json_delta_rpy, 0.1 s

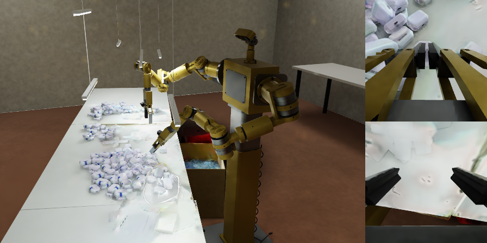R 427 -468 73, 0 -2 -100, 2 -100 2, 91. L 502 -77 38, 36 -54 -76, -83 -55 1, 5. Camera 939 1613 851, -32 -88 -34, -94 34 0

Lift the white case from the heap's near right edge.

{"left": {"position": {"x": -1.7, "y": 1.8, "z": 1.6}, "rotation": {"roll": -0.1, "pitch": -0.2, "yaw": -0.2}, "grip": 0.50}}
